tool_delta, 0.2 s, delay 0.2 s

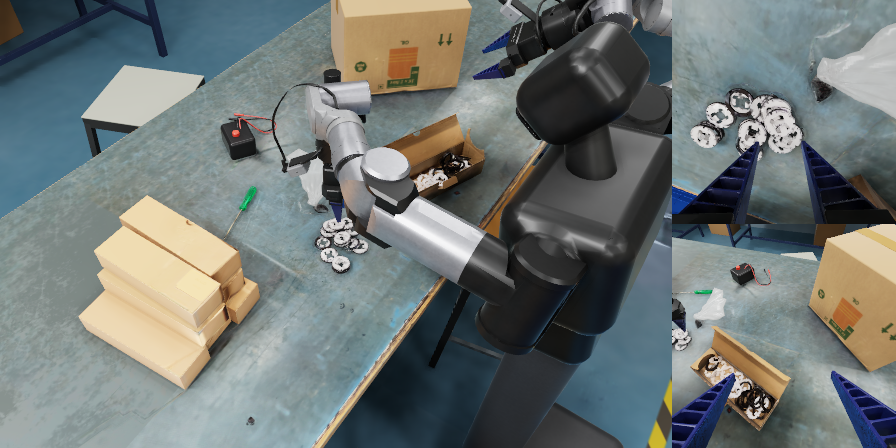R 327 709 1105, -75 59 31, 35 -4 93, 103. L 8 932 856, -2 99 -12, 18 13 98, 47. Camera 984, 0 75 66, 100 0 0

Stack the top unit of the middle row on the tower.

L505497499501501499501
